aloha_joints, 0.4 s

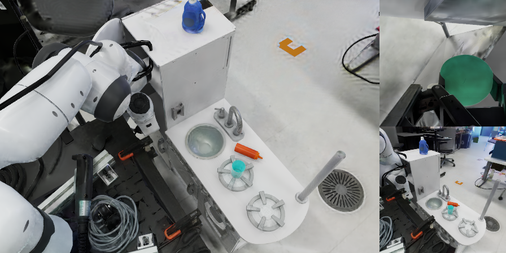R joints 33 91 17 -71 98 181 -22, 428 415 -30, 12 40 -91, 70 61 36, 57. Camera 225 -308 1113, 27 45 -86, 86 -51 0
[0.576, 1.585, 0.299, -1.240, 1.716, 3.162, -0.381, 0.65]

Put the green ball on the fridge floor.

[0.596, 1.626, 0.266, -1.148, 1.836, 3.188, -0.398, 0.19]
